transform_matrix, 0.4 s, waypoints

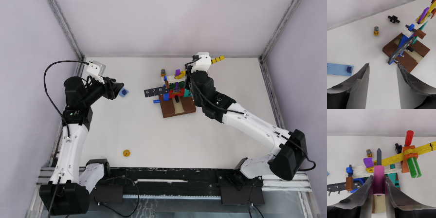R 359 -67 327, 98 12 -18, 11 -99 -8, 16. L 318 229 320, 82 -55 -14, -54 -83 12, 37. Camera -185 27 990, 49 1 -87, 1 -100 -1
right matrix: 0.189 0.112 0.976 0.359 -0.056 -0.991 0.124 -0.067 0.980 -0.078 -0.181 0.327; gripper: 0.016
left matrix: 0.184 -0.540 0.822 0.318 0.018 -0.834 -0.552 0.229 0.983 0.117 -0.143 0.320; gripper: 0.037

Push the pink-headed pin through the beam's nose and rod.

right matrix: 0.241 0.214 0.947 0.342 0.030 -0.977 0.213 -0.047 0.970 -0.023 -0.242 0.256; gripper: 0.000
left matrix: 0.184 -0.540 0.821 0.318 0.018 -0.834 -0.552 0.229 0.983 0.116 -0.143 0.320
